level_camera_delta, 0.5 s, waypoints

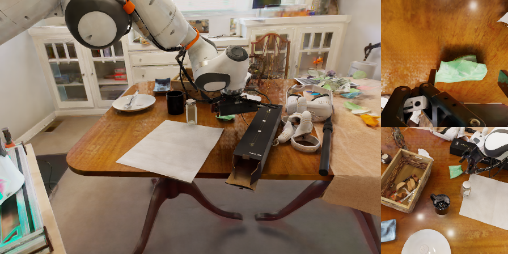R 140 426 930, 2 84 54, -99 7 -7, 80. Camera 470, -2 46 89, 100 4 0

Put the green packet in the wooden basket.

R501526506499501500499
